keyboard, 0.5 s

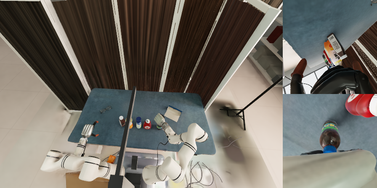R 192 1105 539, 24 95 17, -61 1 79, 27, tips -2 102 112, -14 126 137, -22 88 97, -31 92 71, -55 89 70. L -404 1097 463, 73 57 37, -10 -46 88, 100, tips 28 65 139, 35 157 145, 43 80 90, 57 86 78, 70 89 63. Camera 1264, 0 78 62, 100 0 0

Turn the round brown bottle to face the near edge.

R> r6 i1 q10 x27
